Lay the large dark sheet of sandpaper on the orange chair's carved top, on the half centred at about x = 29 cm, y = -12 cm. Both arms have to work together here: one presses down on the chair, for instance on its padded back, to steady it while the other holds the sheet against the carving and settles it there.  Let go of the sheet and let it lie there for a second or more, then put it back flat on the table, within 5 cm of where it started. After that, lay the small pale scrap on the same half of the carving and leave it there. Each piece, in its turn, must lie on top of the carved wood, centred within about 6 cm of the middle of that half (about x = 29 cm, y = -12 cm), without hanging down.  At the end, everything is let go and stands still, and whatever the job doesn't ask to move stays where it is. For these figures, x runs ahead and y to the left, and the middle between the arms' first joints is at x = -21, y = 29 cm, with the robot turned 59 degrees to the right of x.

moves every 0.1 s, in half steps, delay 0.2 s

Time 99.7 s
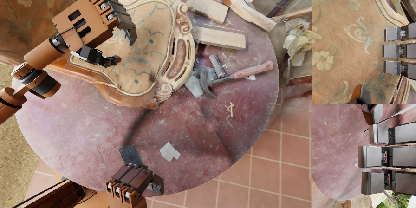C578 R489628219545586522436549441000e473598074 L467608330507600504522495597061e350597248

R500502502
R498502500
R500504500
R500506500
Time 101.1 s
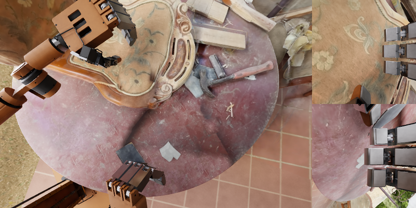C578 R489630219545586522436549440012e473599074 L467608330507600504522495597061e350597248

R492492492500500502514
R493492490500500504512
R491496483500498504516
R491498477500498504514
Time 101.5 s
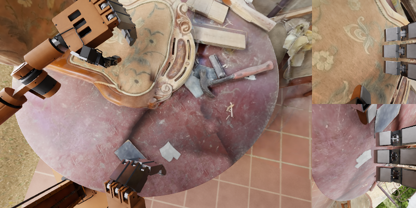C578 R488628218545587522436548441036e472598073 L467608330507600504522495597061e350597248

R493498474500498506515
R496500472500498508512
R497500482
R501498482498500508510
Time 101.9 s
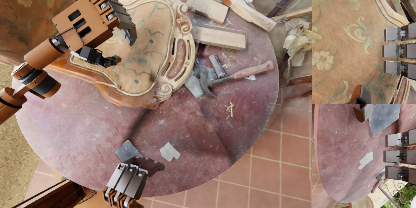C578 R487628213541588523435546440062e472597069 L467608330507600504522495597061e350597248

R505496476495498512511
R507496482498498508500
R504492492498500504500
R502488494496500506500
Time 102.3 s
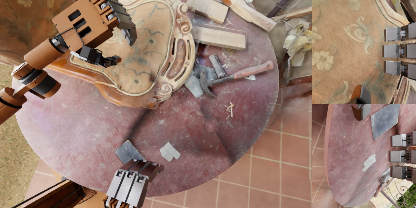C578 R486627209534591522433540438073e474595065 L467608330507600504522495597061e350597248

R506478494493498512506
R510468497493496518506
R514474499493498522500
R518484501491498522500
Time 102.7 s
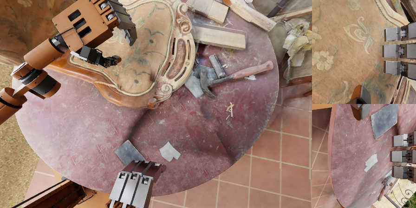C578 R487624207527595518430532436078e479593063 L467608330507600504522495597061e350597248

R520490509493500518500
R517496513495500512500
R515496513495500510500
R511498511495500510500
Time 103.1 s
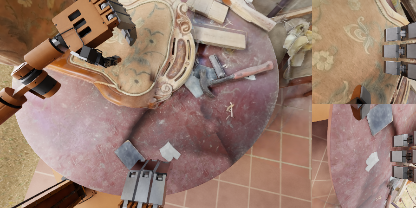C578 R491620208513598513427519434078e489590064 L467608330507600504522495597061e350597248

R508498506498500506500
R508498506498500504500
R508498508498500506500
R508498508e503502510
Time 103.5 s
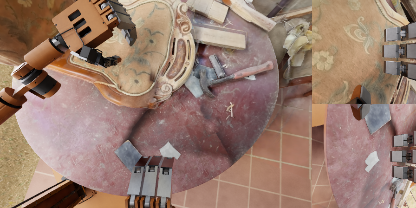C578 R493620211507599511427512433078e494590066 L467608330507600504522495597061e350597248

R508500508500502504500e502504508
R508500508498502504500
R504498506
R504498506500500504500
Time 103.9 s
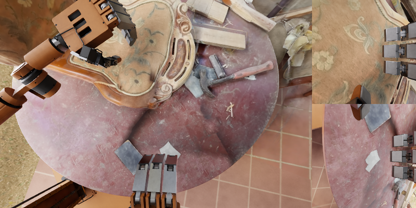C578 R495620212503600509426509434078e496590067 L467608330507600504522495597061e350597248

R506498506
R504500504
R504500504498500502500
R504500504
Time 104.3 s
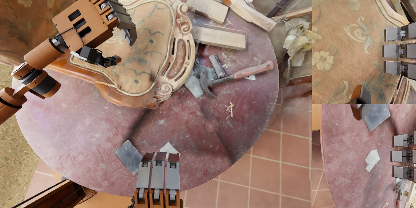C578 R496620213501600509425507434078e498589069 L467608330507600504522495597061e350597248

R504500502500500502500
R502498502
R502498504500500502500
R502500504
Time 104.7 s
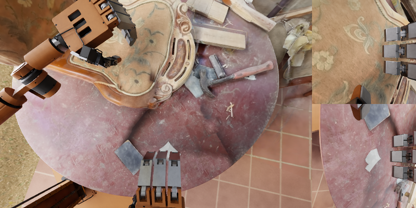C578 R496620214500600508425505434078e499589070 L467608330507600504522495597061e350597248

R504500504498500502500
R502500504
R504498504500500502500e498502504
R504500502
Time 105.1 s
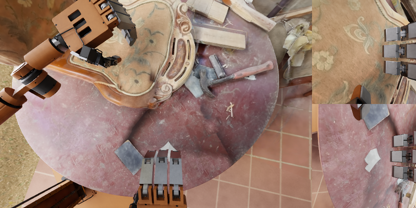C578 R497620215498600507425504434078e500589070 L467608330507600504522495597061e350597248

R504500504
R502500502500500502500
hold
hold
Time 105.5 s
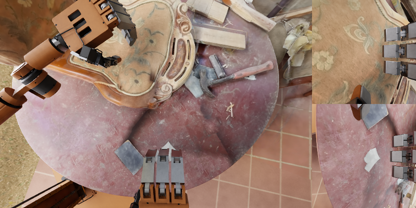C578 R497620216496600507425502433078e500589071 L467608330507600504522495597061e350597248

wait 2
R505500512498502502500
R509500523
R509500517
R507502516498502504494
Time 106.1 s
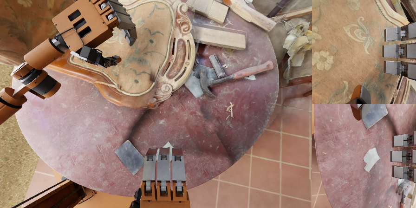C578 R498620217495600507425501434078e502589073 L467608330507600504522495597061e350597248

R509502525498502506494
R511504527498502504500
R513502527
R511502525498502504500
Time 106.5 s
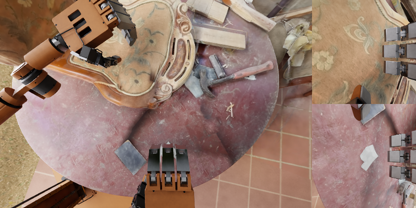C578 R500620222493600505424498435071e504589077 L467608330507600504522495597061e350597248

R507502516
R507506516498502504493
R509508523498502506493
R509510525496504504500
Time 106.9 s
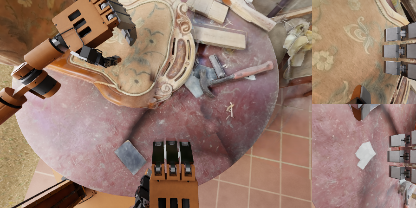C578 R502621226491599504423495436067e507589082 L467608330507600504522495597061e350597248

R509508525496504504500
R505506518e497506520
R503512514496502504500e499504518
R507522516492502502500
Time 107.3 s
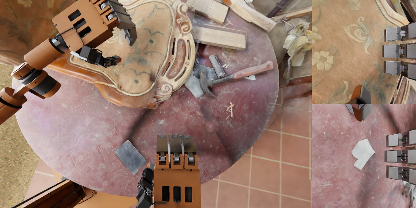C578 R504623231487599502422491438063e509589087 L467608330507600504522495597061e350597248

R503522518492502504500
R503514512496502504500
R502516508496500504500
R500522506492500502500
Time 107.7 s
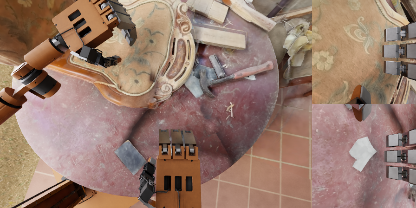C578 R504627234484599497422486439063e511588092 L467608330507600504522495597061e350597248

R500518504492500502500
R502514502492500500500
R502508502
R502508502
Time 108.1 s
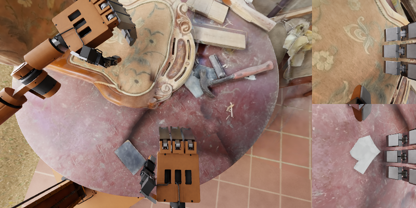C578 R504631235483598492422481440063e514586094 L467608330507600504522495597061e350597248

R500506492
R501502480
R499500476
R499500478
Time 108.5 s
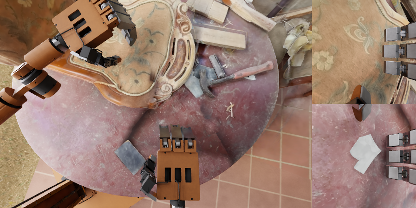C578 R504631235483598491422481441064e515585095 L467608330507600504522495597061e350597248

R501502478
R499502478
R499502478
R501500478
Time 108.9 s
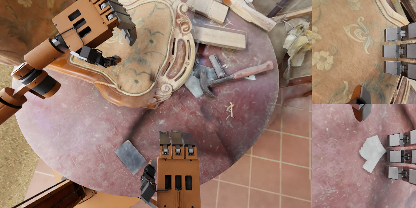C578 R504631230483598491422481441064e515585090 L467608330507600504522495597061e350597248

R501500478
R499502478
R499500478
R499500478
